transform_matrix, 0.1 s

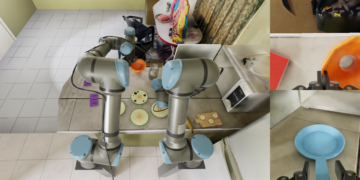R 492 -338 72, 35 -77 -53, -91 -41 1, 46. L 690 69 103, -1 -1 -100, 0 -100 1, 4. Camera -191 47 997, 57 -2 -82, -1 -100 1
right matrix: 0.225 -0.911 0.347 0.492 -0.480 -0.413 -0.774 -0.338 0.848 0.008 -0.530 0.072; gripper: 0.046
left matrix: 1.000 0.002 -0.007 0.690 0.002 -1.000 -0.006 0.069 -0.007 0.006 -1.000 0.103; gripper: 0.004

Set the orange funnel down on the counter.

right matrix: 0.225 -0.911 0.346 0.492 -0.480 -0.413 -0.774 -0.338 0.848 0.008 -0.530 0.072
left matrix: 1.000 0.001 -0.008 0.690 0.001 -1.000 -0.006 0.069 -0.008 0.006 -1.000 0.100; gripper: 0.000
